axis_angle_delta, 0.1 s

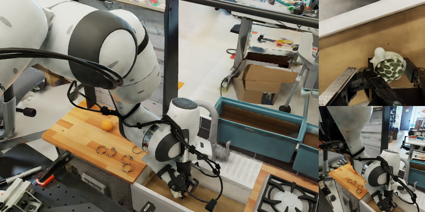R 566 -63 47, -10 -5 -99, 20 98 -6, 51. Camera 80 -349 882, 61 45 -65, 60 -80 0

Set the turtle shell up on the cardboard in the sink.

position: 0.6 -0.5 -1.3; rotation: -0.49 -0.87 0.01 1.6; gripper: 7.2
